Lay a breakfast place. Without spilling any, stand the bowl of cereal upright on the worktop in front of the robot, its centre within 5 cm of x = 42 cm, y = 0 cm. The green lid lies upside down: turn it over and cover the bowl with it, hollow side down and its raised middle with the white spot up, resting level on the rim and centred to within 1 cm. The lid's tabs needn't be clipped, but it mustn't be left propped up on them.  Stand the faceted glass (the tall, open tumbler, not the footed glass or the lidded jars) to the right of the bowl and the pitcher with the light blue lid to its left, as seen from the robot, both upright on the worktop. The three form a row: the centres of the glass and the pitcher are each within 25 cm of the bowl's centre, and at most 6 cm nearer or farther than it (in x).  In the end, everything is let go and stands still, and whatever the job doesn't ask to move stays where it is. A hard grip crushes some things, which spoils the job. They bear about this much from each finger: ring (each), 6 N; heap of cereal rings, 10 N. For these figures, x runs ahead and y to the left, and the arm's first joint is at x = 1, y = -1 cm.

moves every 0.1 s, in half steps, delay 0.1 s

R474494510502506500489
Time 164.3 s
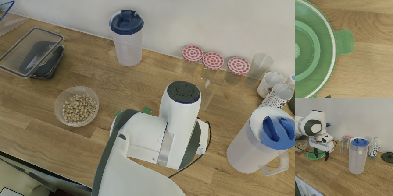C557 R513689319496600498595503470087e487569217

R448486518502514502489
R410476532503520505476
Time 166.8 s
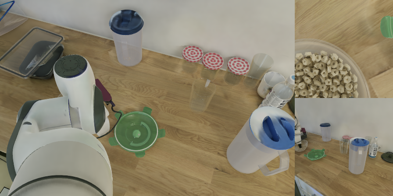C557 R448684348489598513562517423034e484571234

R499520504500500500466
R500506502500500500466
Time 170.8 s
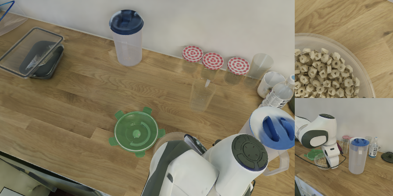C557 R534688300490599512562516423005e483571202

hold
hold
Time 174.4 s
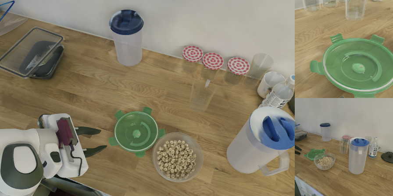C557 R460686329567567532543500410056e430598197

hold
hold
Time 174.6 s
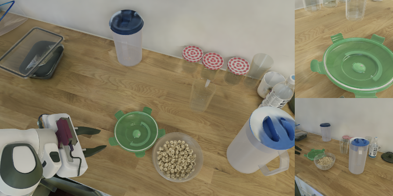C557 R460686330567567532543500410056e430598198

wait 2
R519522505506500489500
R537544512512500476500
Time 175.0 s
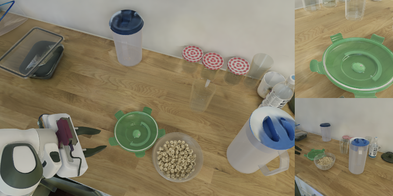C557 R461686330568566532543500410056e428600198

R540552517512500474500
R528540515509500483500
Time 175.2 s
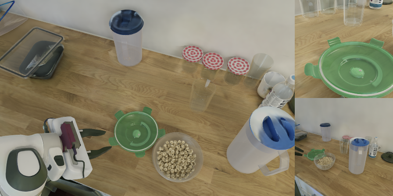C557 R465691331574557535543499410056e424605199

R515522510505500495500
R518520511503500496500
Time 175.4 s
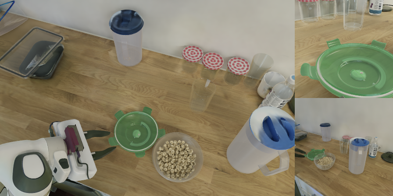C557 R468695332577553536542499409056e420611200

R513514508503500496460e484530501
R505506505500500498460e488524496
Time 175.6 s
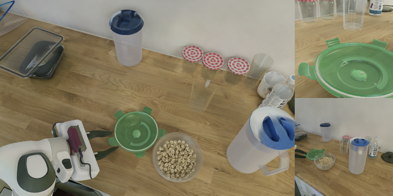C557 R470697333578552536542500409049e418613201

R496500499500498500460
R496500497500500500467
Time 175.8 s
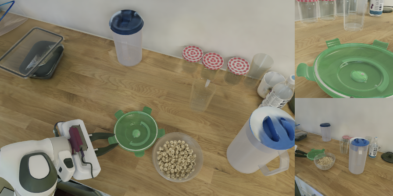C557 R470697333578551536543499410034e417615201

R500500498500500500467
R500500498500500500467
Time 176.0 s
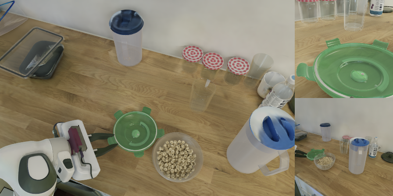C557 R470697333578551536543499410033e417615200

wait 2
R500470500497500506490
R500440500496500512490
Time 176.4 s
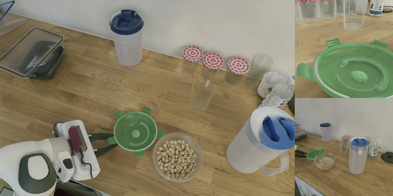C557 R470696333578552536543499410034e418614200

R500400498491500521490
R499384496488500524490
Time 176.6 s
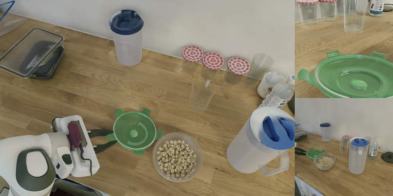C557 R470689334575557535543500409034e421609199

R509376497486496524490
R516380501484494522490
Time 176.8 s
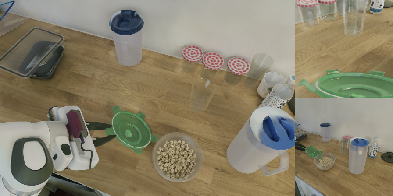C557 R470677334569565533543500410034e428600197

R543404509476474508490
R560422518470454499490
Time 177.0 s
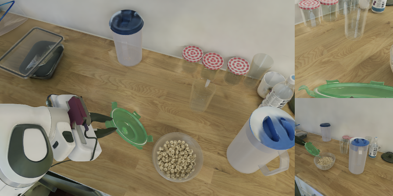C557 R473665334563571531547497412034e436593196

R580438521470446497490
R584438522468446499490
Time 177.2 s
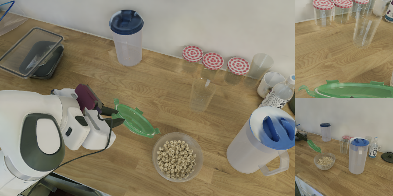C557 R480658336558574534562486423033e443587196

R583434524468448499490
R579432525468448499490
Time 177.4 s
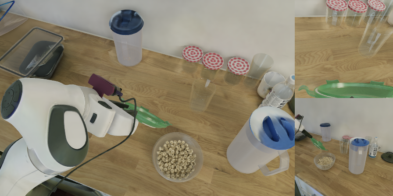C557 R489651338552578535576477439033e451582197

R579434523470448499490
R578434521468448499490
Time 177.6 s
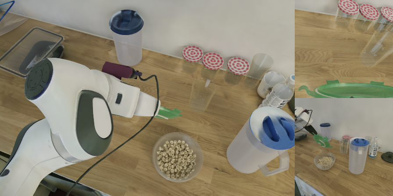C557 R498645341546582535586470458033e459577200

R577440511468448499490
R577444502468448499490
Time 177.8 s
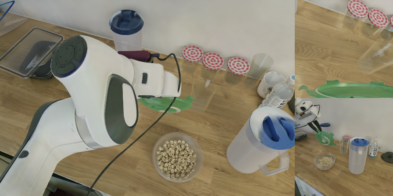C557 R507639343540586533591466479033e466574203

R571456485470448499490
R565462476470448499490
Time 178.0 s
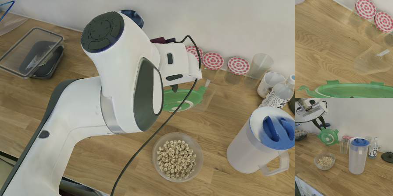C557 R515634342535589530593463501033e472572205

R559472463468448499490
R558478455468448499490
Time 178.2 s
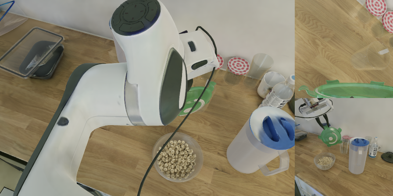C557 R521632340531591527591463517033e475571205

R558486443470448499490
R557490436470448499490
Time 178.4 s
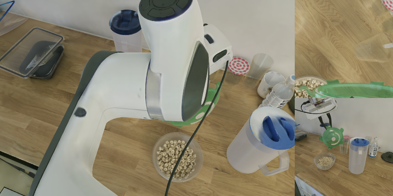C557 R529630333527594519583467544033e479571206

R554492430470448499490
R554490430470448499490
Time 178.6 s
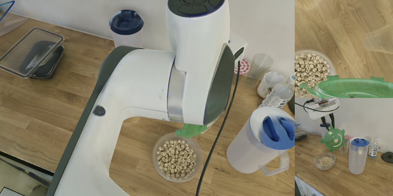C557 R535630326524596513573473563033e481571205

R556492430470448497490
R556496432470448497490
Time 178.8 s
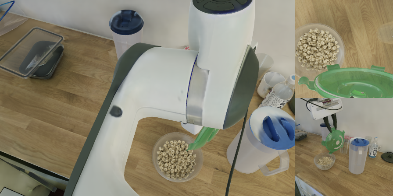C557 R541630319523597506559481579033e482571204

R545522445472454497490
R538546452476460498490
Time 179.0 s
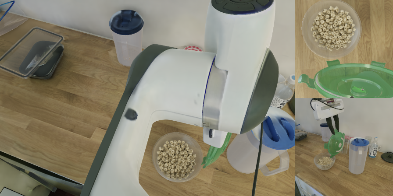C557 R547630312523597499543490590033e483571204

R523556473484472497490e515500492
R512546488494484499490e513500492
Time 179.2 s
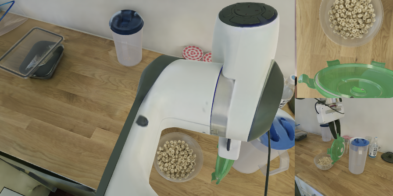C557 R551636307524597494531498595033e484571204

R502518500498494500490
hold
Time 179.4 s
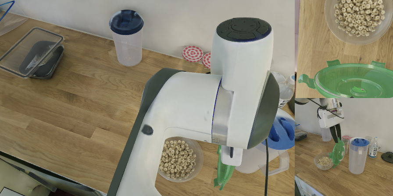C557 R551641306525597493527500596033e485571203

R502492502
R500494500
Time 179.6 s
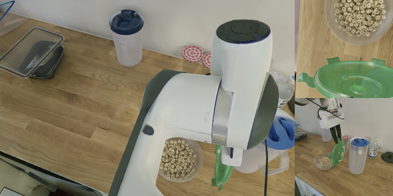C557 R552641306525597493526501596033e486571203

R500494500
R498496500
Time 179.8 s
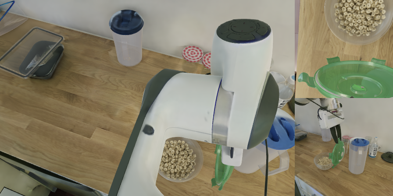C557 R552641306525597493526500596033e485571203

hold
hold
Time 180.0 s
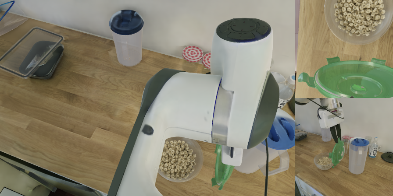C557 R552640306525597493526500596033e485571203

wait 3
R472500508498500489490
R447502516495500481490
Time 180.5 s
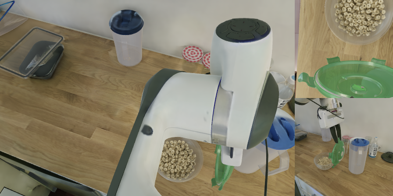C557 R551640306526596493526500596033e485571203

R422502520492498472490
R424504518493500470490
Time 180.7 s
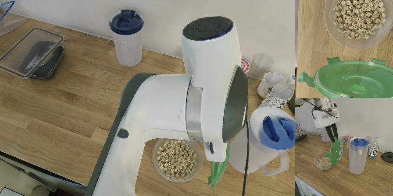C557 R544641309534594491526500597033e483571203

R430506517492502464490
R426512518490500460490
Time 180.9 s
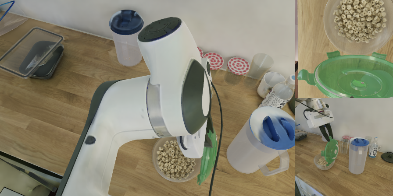C557 R536641310544589488526500597033e481571203

R428520521489500458490
R429524523489502458490
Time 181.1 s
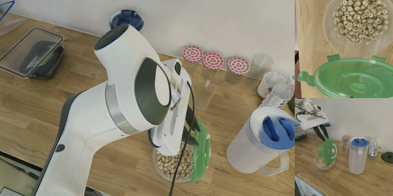C557 R528643312557581485525500597033e479571205

R436532522489502458490
R436536522489502458490
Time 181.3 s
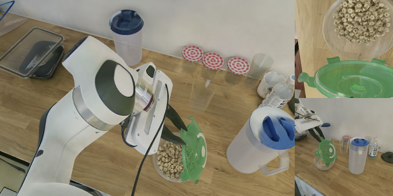C557 R521646314569570482525500597033e479570211

R442544519489502456490
R444548519489500456490
